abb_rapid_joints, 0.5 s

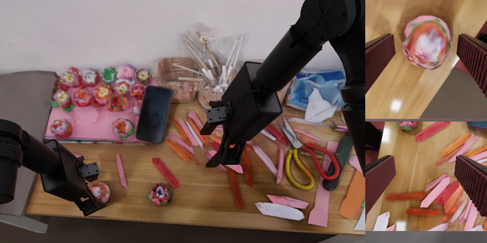R joints -53 55 97 -88 74 116 -63, 493 -232 158, -9 38 -92, 98 20 -1, 66. L joints 22 95 -43 -70 -51 99 -17, 419 38 32, 3 -5 -100, -88 -47 0, 67. Camera 242 -244 761, 46 11 -88, 7 -99 -8
T_ROB_R: MoveAbsJ [-52.9,54.7,96.6,-88.2,73.9,115.6,-62.7], vmax, fine, tool0;
T_ROB_R: g_MoveTo 65.8;
T_ROB_L: MoveAbsJ [21.8,95.2,-43.2,-69.5,-50.7,99.4,-17.2], vmax, fine, tool0;
T_ROB_L: g_MoveTo 66.9;

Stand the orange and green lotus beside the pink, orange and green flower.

T_ROB_R: g_MoveTo 68.4;
T_ROB_L: MoveAbsJ [19.6,94.6,-44.9,-70.9,-52.4,102.4,-18.1], vmax, fine, tool0;
T_ROB_L: g_MoveTo 68.0;
